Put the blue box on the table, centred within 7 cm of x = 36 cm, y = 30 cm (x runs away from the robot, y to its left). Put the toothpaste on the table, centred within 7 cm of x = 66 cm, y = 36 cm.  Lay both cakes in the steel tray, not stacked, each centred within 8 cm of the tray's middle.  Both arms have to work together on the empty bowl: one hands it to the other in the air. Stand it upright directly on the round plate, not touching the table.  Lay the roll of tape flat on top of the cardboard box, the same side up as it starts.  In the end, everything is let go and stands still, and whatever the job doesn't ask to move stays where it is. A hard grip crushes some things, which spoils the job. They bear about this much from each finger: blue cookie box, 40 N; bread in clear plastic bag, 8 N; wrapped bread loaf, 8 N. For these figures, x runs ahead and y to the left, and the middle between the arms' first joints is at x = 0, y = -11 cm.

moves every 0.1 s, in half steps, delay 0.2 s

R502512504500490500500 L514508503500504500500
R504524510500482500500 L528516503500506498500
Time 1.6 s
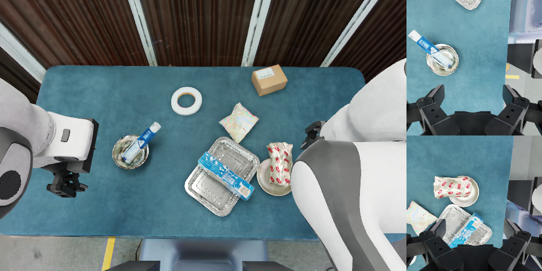C568 R556632283502600498503498400085e557548165 L431633282501600499501499400085e431547164

R509556522500460500500 L566538509498514496500
R514586535500440500500 L599560515498522494500
R520616543500422500500 L633586518496530492500
R522634547498412500500 L651602519496534492500
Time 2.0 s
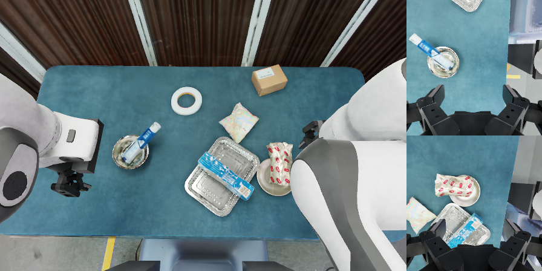C568 R556634284502600499513499401085e557547167 L435634283501600499497499400085e431547166

R522642551498406500500 L657608519494536490500
R522642553498404500500 L659610519494536490500
R522640553498402500500 L657608521492536490500
R522638553498402500500 L655608523492538490500
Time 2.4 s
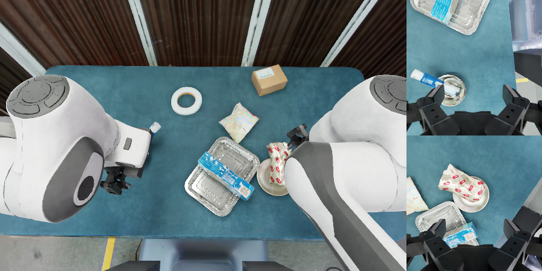C568 R560651291501600500553499415085e561543180 L456645286504600499481500402085e430543175

R520634551498402500500 L657606525492538490500
R520632549500402498500 L661604531493538488500
R518630545500406498500 L665604534493538488500
R514630545500410500500 L665606534493538488500
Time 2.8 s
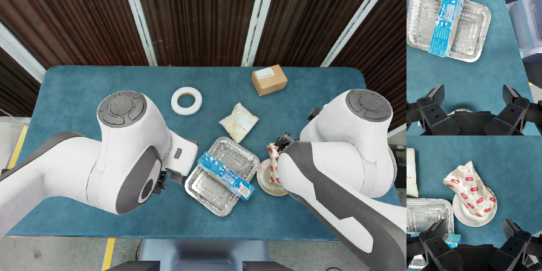C568 R562669297500600500586500449085e562540200 L478659287507600497464500407085e433540193

R510614537498426500500 L657614533492538490500
R509596528498442498500 L649620531492538490500
R507564522500462498500 L613612525492532490500
R503536518502478498500 L581602522494524492500
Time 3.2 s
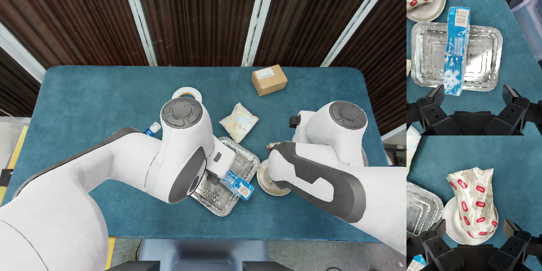C568 R564686301500600500599500489085e559542218 L500672290510599494447500415085e442542213

R499516514502490500500 L545572518494516494500
R495506512502494500500 L525542513496510496500
R496502510 L516520511498506496500
R496504506 L512508509
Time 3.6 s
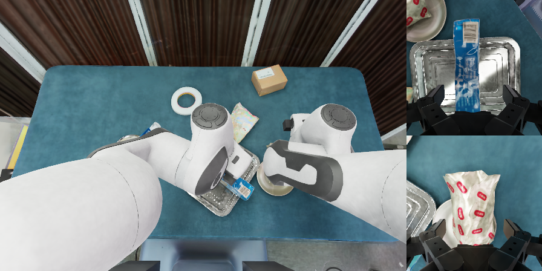C568 R565692303501600499600499501085e557544227 L511685292512599490438499421085e449547228

R496506504 L508506506
R498506502 L506506504
R500506502 L506508502
L504508500
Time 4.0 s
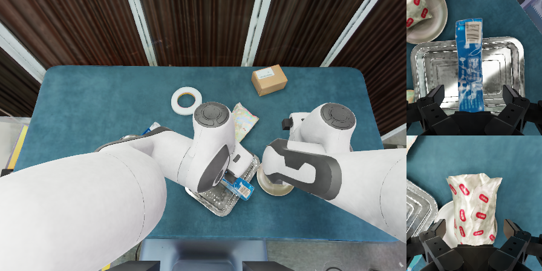C568 R564692304500600500600500502085e556544227 L512686293513599489437500422085e450548230

L502506500
L502504500
hold
hold
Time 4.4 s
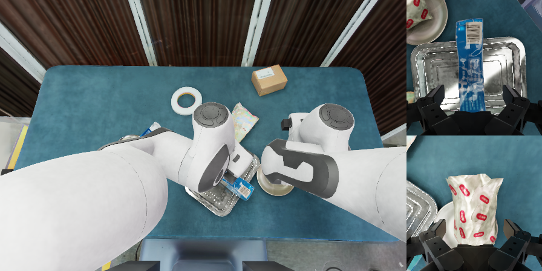C568 R564693304501600500600499502085e556544228 L513687293513598489437500423085e450548230

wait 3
R500516502 L504522498500496500500
R500534506 L510544498
R500554506 L512562497
R498566506 L514572493
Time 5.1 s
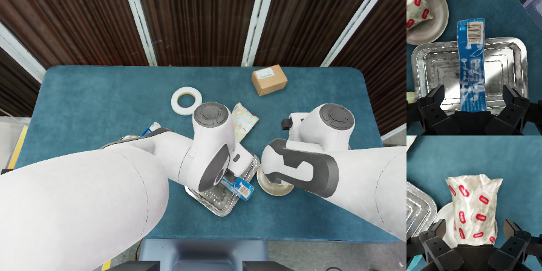C568 R565693304500600500600500502085e556545229 L513688293514598489437501422085e451549231

R498564502 L514568493
R498558500 L514558495
R500538500 L512536499
R502520500 L510518500
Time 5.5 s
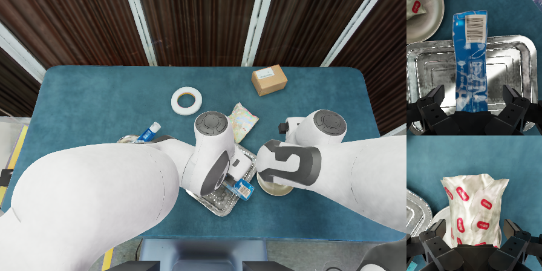C568 R564701304501600500600499502085e553548235 L514697292514598489437500422085e454552237

R502506502 L508506502502496502460
L504498502502496502460
L502498500502496502460
L498498498500498502460
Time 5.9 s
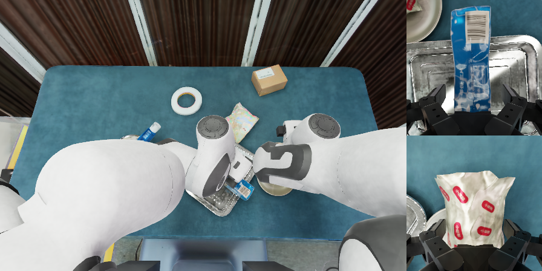C568 R565704304501600499600499502085e552550239 L515700292515598489438500422076e455554240

R498500500502500502488 L494498498500498502460
R500500500500500502488 L492498498500500502460
R500498500500500502491 L492498498500500502460
L492500496500500502461
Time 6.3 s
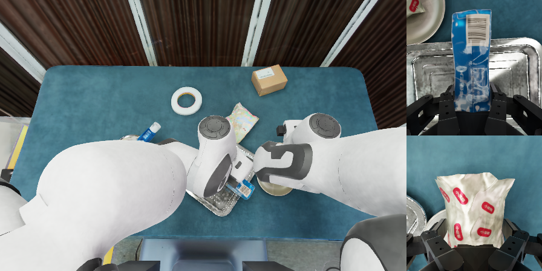C568 R564704304501600500600499502078e553550240 L516700292515598489438501421041e455554239

L492500496500500502461
L492500496500500502461
L492500496
L492500496
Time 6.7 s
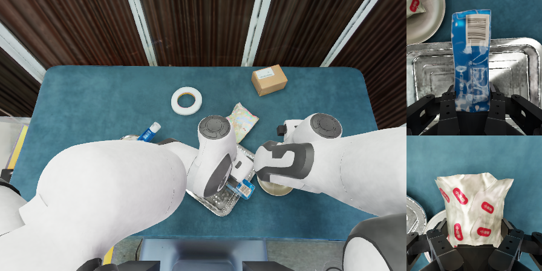C568 R565704304500600500600500502073e553550240 L516700292515598489439501421039e455554239

R498486492 L488486493
R499472488 L486474489
R499444488 L486446489
R499420484 L486418489
R497408482 L488404491
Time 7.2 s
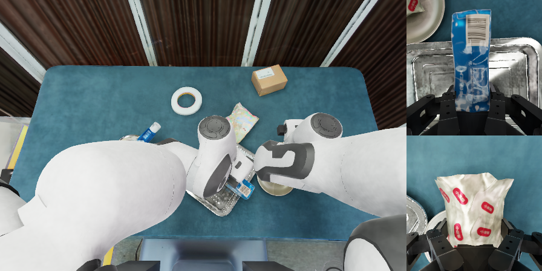C568 R565703305500600500600500502073e554549238 L516700292514598489439501421038e455554239

R493408480 L488402491
R489432477 L488428489
R489460475 L489454487
R489482475 L491478488
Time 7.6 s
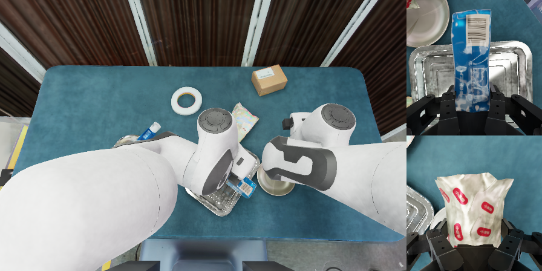C568 R566693305500600501600500504073e556545230 L515689292514599490438501421038e452550233

R491494478 L493490488
R493498482496504498500 L494492490
R495496484496504496500 L496490492
R495494488 L498488494
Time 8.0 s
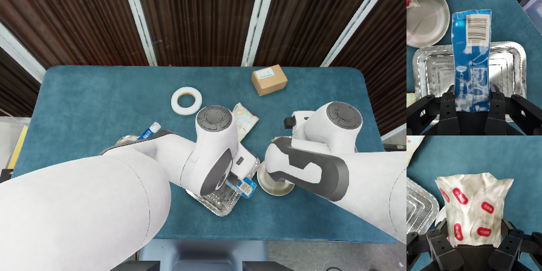C568 R565690304499600501600501504073e557543225 L515686292514599490438501421039e451548229

R496494492 L500488494
R498494496 L502492496
L502496496
hold
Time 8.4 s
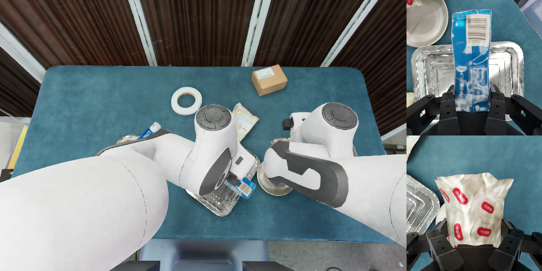C568 R564689303501600499600499503073e557543224 L514685291513599490438500421039e450547229

hold
hold
hold
hold
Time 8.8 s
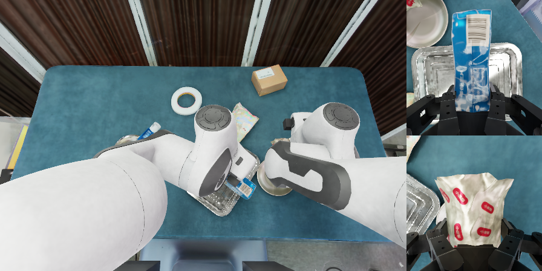C568 R564689302501600500600499502073e557543223 L514685291514599489439500421039e450547228

hold
R484502497500492500500 L484488501500500500490
R466502490500486500500 L466474502500498500490
R425504479500468500500 L418472500500496500490
R389502467502452502500 L374472498502494500490
R358502457502438502500 L338480494502492500490
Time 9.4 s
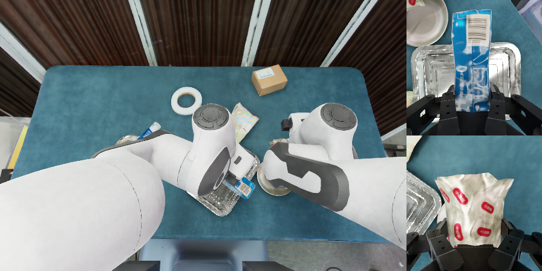C568 R562689302501600499600499505073e557543223 L512684291514598489440500420039e449546227

R342500453504428502500 L318484492502492500490
R338498452504424502500 L314486487502492500490
R340498453506422504500 L318486486502492500490
R342500455506422504500 L322486486502492500490
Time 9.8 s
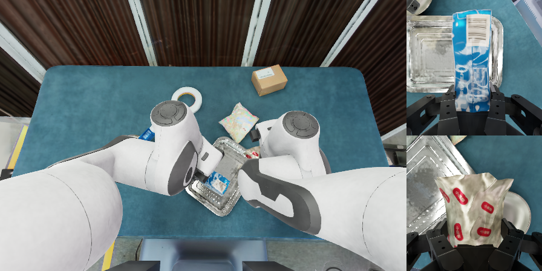C568 R542690295502600497595499532073e554542220 L490682292515598490444500417038e442543220

R344504457506420504500 L326486486502492500490
R360524461504428504500 L328488488502492500490
R373542468504436504500 L328488490502494500490
R415560486504456504500 L326490490502494502490
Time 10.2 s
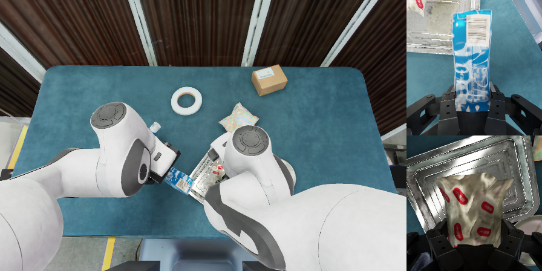C568 R518690287502600498576499565073e549542218 L463681291516598491449500414038e436541212

R448572500502474504500 L322490492500496504490
R475570511502486504500 L322490492500496504490
R487562517500492504500 L322492494500496504490
R491552518502494504500 L322492494500496504490
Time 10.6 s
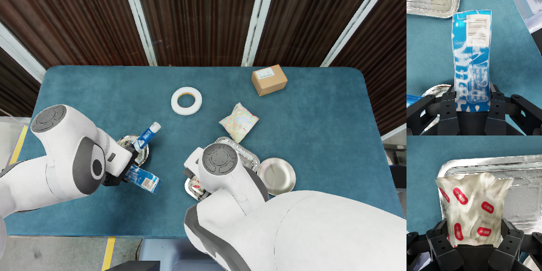C568 R505695281502600500561499579073e543543221 L438680290517598492455501411038e431540208

R491546518502494504500 L322492498500496504490
R491534518502496504500 L326510502498496504490
R491524518502496504500 L328530506498494504490
R491518520502496504500 L363578508496498504490
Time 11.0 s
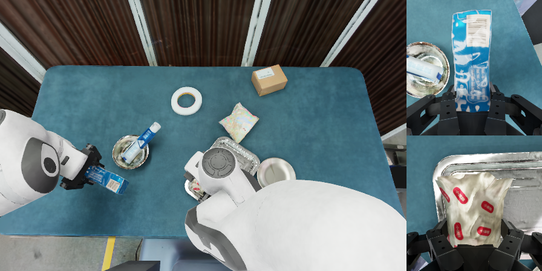C568 R505701281502600499560500580073e540546227 L412679288517598495460502409038e427540207

R491514520502496504500 L397620509494502504490
R491512520504496504500 L439628515494504504490
R491512518504496504500 L465622518494504506490
R493512516 L479596519496504506490
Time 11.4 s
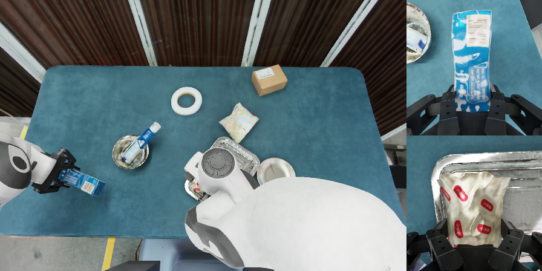C568 R505702281502600499560500580073e539547228 L394686287518598496463503407038e423542215

R498510510 L485570519498504506490
R498506506 L487552517500504504490
L485542515502504504490
L483530515
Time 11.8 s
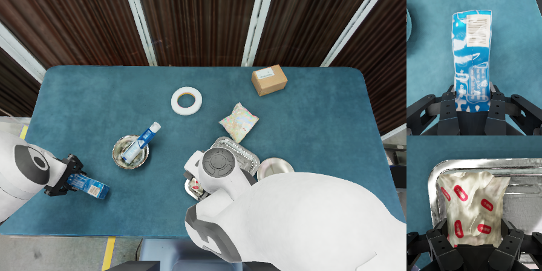C568 R505704283500600501559499581073e538548230 L393699286518598493463500407038e420546230

R498498496 L483522515
R498498498 L483516515
L483512515
L483512515
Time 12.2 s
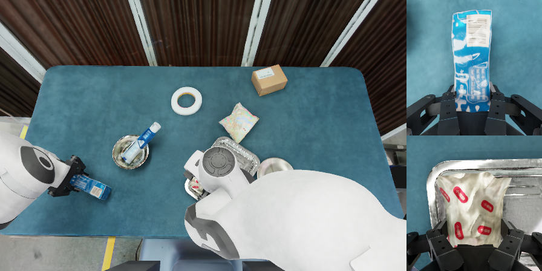C568 R504704283500600500559500581073e538548231 L393702286518598493462500407038e420548233

L483512515
L487512513
L492510508
L496508504
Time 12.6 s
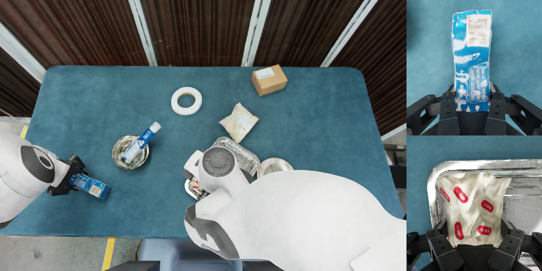C568 R504704283500600500559500581073e538548231 L392703287517598494462501408038e420548234

hold
hold
L502496500
L502494500
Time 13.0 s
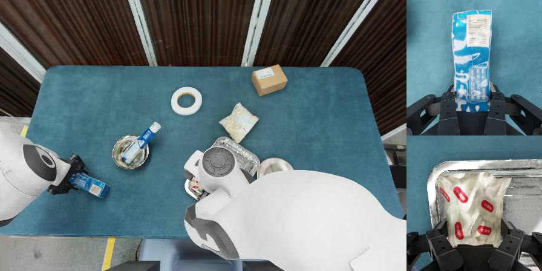C568 R504704283500600500559500581073e538548231 L391704288516599493461500408038e419549236

L502496500
L502496498
L502496498
L502496498
L502496498
L502496498
L502496498
L502496498
L502496498
L502498496
L502498496
L502500494
L502500494
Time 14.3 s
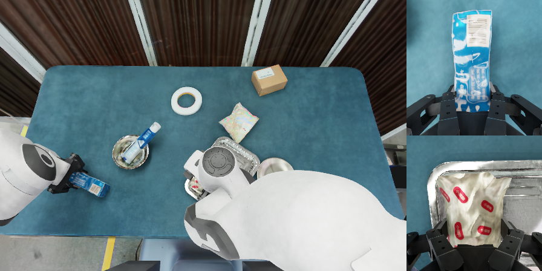C568 R504704283500600501559500581073e538548231 L391704288516599494461501408038e419549236

L502500496
hold
hold
hold
hold
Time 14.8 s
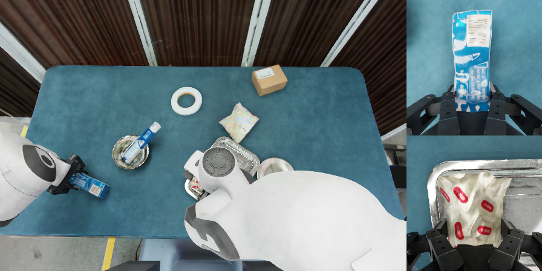C568 R504704283500600500559500581073e538548231 L391704288516599494461501408038e419549235

R500498500500500500512 L500500500498500500540
R500498500500500500512 L500500500498500500540
R500498500498500500509 L500500500498500500540
R500500498 L500500500498500500538
L500500500498500500529
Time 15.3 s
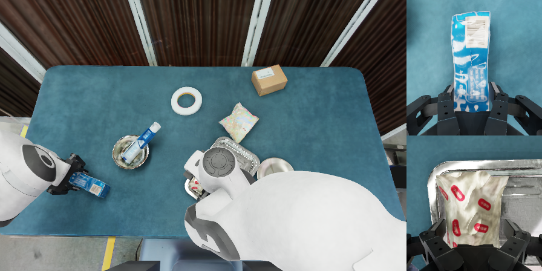C568 R504704283500600501559500581085e538548230 L391704288516599494461501408051e419549235

L500502500498500500520
R502478498 L496480500498500500510
R500456498 L494458502
R506408504 L490412506
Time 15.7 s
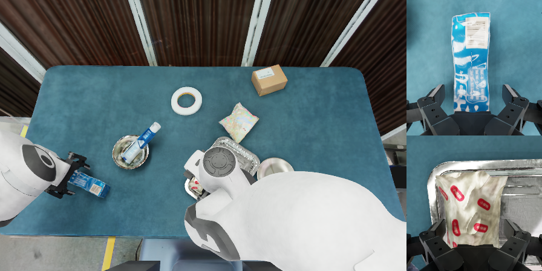C568 R504704283500600501559500581085e538547230 L391703288516598494461501408084e420549234

R509368512 L487374511
R526378535496526502460 L515350525502496500460
R542402554492554504460 L542340538502494500460
R559446577486576503460 L592374552502488498460
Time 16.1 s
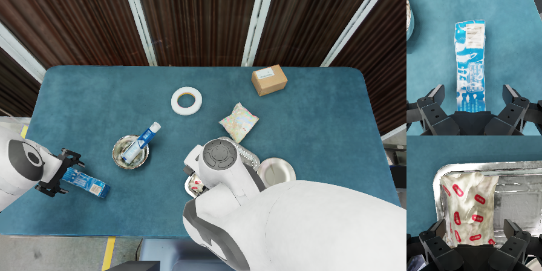C568 R505694284500600499561500579083e543544223 L390693288517598492461499408083e421545226

R568480593482588503460 L627412562500484498461
R571502605480594503470 L651456567498482498471
R569514613478596501479 L663486570496480496481
R567520615476596501489 L665500574496478494491
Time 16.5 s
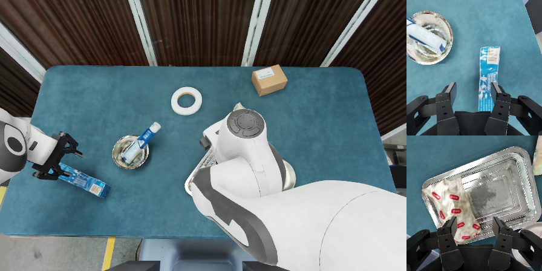C568 R514682293496600495585506553048e550542217 L402674296519598495466502406046e425541211

R563522619476596501500 L663504578498478494500
R562522621476596503500 L658506585498478494500
R564522623476596503500 L656508589500478494500
R564522623476596503500 L656510593500476494500
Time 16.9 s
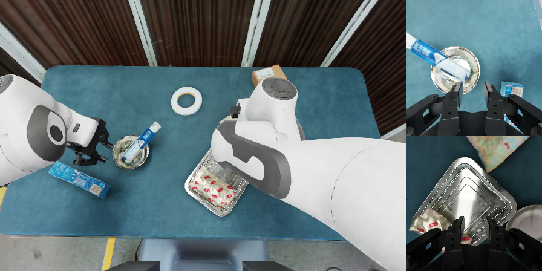C568 R526682308489599489599512506032e550544226 L427671304522597495474501403032e429541212

R566522623476596501500 L658512595500476494500
R566522623476596501500 L660514597500476494500
R566522623476596503500 L662514598500476494500
R565524617476596503500 L664516600500476494500
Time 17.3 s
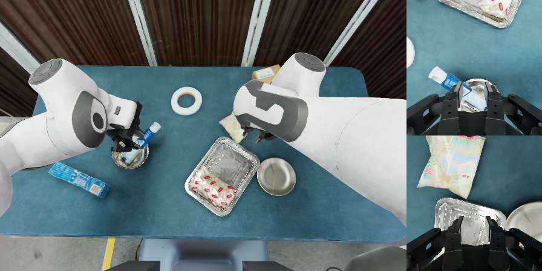C568 R537683323480597487589513457032e550549237 L450669314525597497484501401032e433542218

R561528613476596503500 L666516600500476492500
R555536603476594503500 L668516600500476492500
R550544596478592503500 L668516600500476492500
R537554576480574501500 L664538600500474492500
